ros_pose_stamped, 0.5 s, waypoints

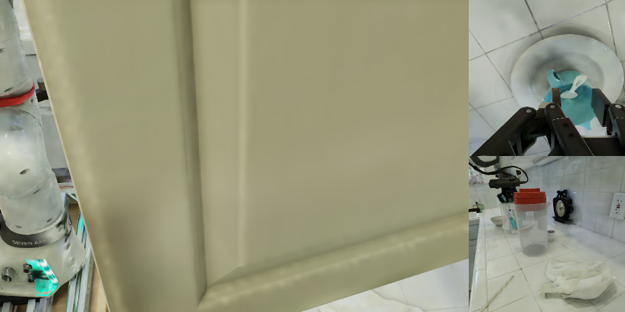R 544 222 148, 14 22 -97, -90 43 -4, 38. Camera 285 -753 829, 10 75 -65, 99 -14 0
pose: {position: {x: 0.5435, y: 0.2215, z: 0.1476}, orientation: {x: -0.529, y: 0.839, z: 0.053, w: 0.120}}
gripper: {position: 0.0383}

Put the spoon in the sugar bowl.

pose: {position: {x: 0.5379, y: 0.2366, z: 0.0902}, orientation: {x: -0.526, y: 0.841, z: 0.071, w: 0.107}}
gripper: {position: 0.0378}
